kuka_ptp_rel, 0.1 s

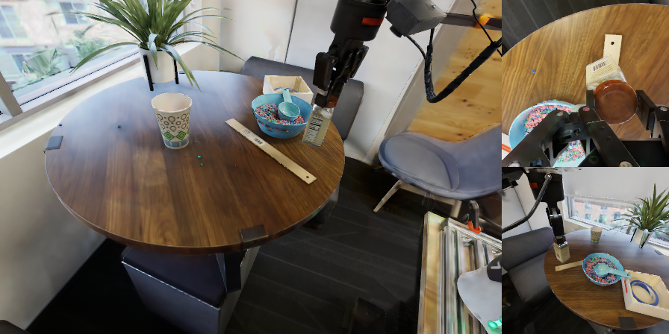R joints 12 -12 -7 -119 -2 109 19, 502 38 186, 3 0 -100, 24 97 1, 43. Camera 414 514 400, 33 -67 -67, -85 -52 10

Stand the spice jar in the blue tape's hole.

PTP_REL {A1 -0.53, A2 0.76, A3 -0.72, A4 1.51, A5 0.14, A6 -0.60, A7 -1.22}
GRIP(3.6)
